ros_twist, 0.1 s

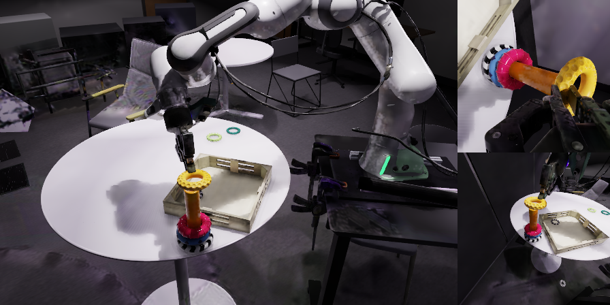R 602 335 223, -34 61 -72, -37 61 70, 18. Camera 405 1069 741, 11 -84 -53, -99 -13 0

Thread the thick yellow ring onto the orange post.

twist: {linear: {x: 0.000, y: 0.000, z: 0.000}, angular: {x: 0.00, y: 0.00, z: 0.00}}
gripper: {position: 0.000}
